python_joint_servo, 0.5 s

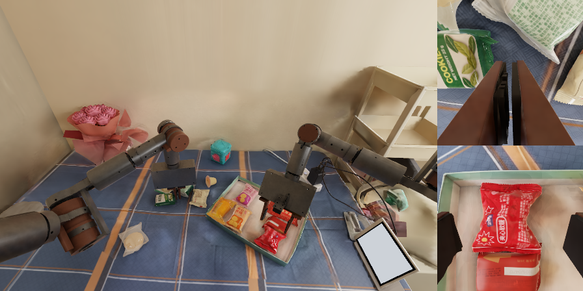R joints -23 64 28 -69 95 100 -93, 531 -172 84, -40 27 -87, 56 83 0, 69. L joints -141 -94 133 -66 -33 105 -66, 674 154 38, 0 -1 -100, 18 -98 1, 3. Torso joints 426. Base. Camera 144 0 639, 82 1 -58, 1 -100 1
right.servo_j([-0.394, 1.118, 0.486, -1.201, 1.658, 1.737, -1.626])
right.gripper.move(0.069)
left.servo_j([-2.460, -1.634, 2.329, -1.159, -0.581, 1.834, -1.154])
left.gripper.move(0.003)
torso.move(0.426)
base.move(0.000, 0.000, 0.000)

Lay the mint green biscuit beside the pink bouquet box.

left.servo_j([-2.499, -1.628, 2.327, -1.177, -0.609, 1.880, -1.169])
left.gripper.move(0.044)
